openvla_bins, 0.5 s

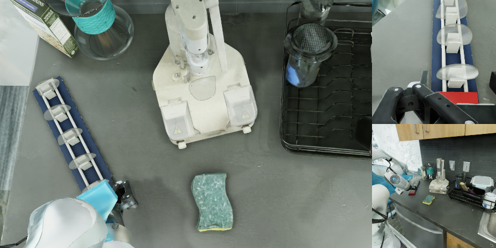R -182 133 861, -30 -40 87, 86 -50 7, 82. Camera 888, -10 -31 -95

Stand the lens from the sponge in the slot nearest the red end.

125 116 81 155 112 130 233
